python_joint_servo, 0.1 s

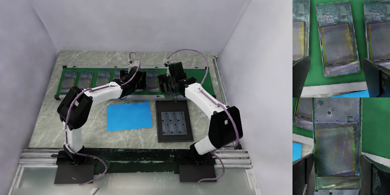R joints 23 87 64 -27 6 5, 358 -172 133, 62 15 -77, 26 -96 2, 80. L joints -42 111 76 -8 -29 -24, 415 23 100, 81 -7 -59, -8 -100 2, 86. Camera -181 -15 962, 49 -3 -87, -1 -100 3
right.servo_j([0.397, 1.511, 1.112, -0.474, 0.105, 0.080])
right.gripper.move(0.080)
left.servo_j([-0.739, 1.930, 1.330, -0.131, -0.513, -0.421])
left.gripper.move(0.086)

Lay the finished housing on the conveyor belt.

right.servo_j([0.302, 1.552, 1.205, -0.483, 0.074, 0.070])
right.gripper.move(0.062)
left.servo_j([-0.800, 2.036, 1.499, -0.229, -0.618, -0.506])
